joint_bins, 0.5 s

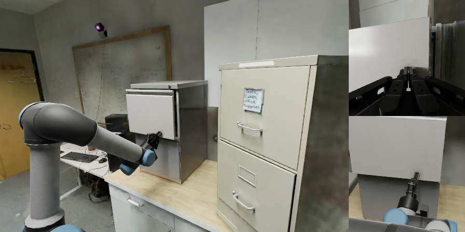R joints -180 -80 118 -63 95 -89, 650 111 377, 90 -9 42, 42 1 -91, 1. Camera -183 -561 739, 81 54 -23, 54 -84 -4

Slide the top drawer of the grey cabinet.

128 134 120 130 128 128 1
